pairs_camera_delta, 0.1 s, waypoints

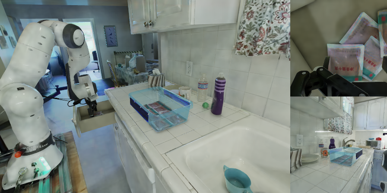R -416 148 1168, 5 87 49, -5 -49 87, 88. Camera 438, -7 -92 -38

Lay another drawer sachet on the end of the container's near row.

position x=+4 y=+32 z=+10 rotation rx=+0.1 ry=-0.1 rz=-0.1 grip=+1
